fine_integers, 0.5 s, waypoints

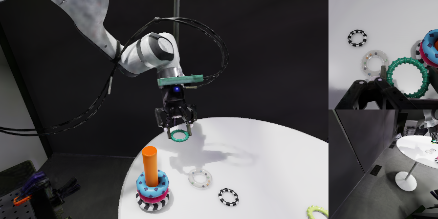R 581 -154 158, -32 -55 -77, -86 52 -1, 64. Camera 205 -488 536, 59 64 -49, 73 -68 -1
58057,-15382,15813,12277,-21866,4589,6373

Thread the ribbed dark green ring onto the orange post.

49025,-16903,22424,12583,-21578,4478,2406
